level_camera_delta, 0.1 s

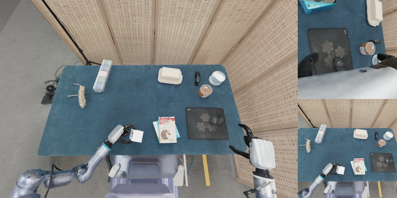R 393 560 34, -32 74 59, 17 -57 81, 100, tips -1 71 139, -8 158 142, -18 87 88, -34 86 78, -50 86 70. L -87 734 52, 95 28 -14, 18 -13 97, 53, tips -8 91 121, 4 135 142, 15 84 91, 30 86 77, 46 87 67. Camera 856, 0 93 36, 100 0 0

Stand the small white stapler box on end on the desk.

L476516494492491484472t500500500i500500500
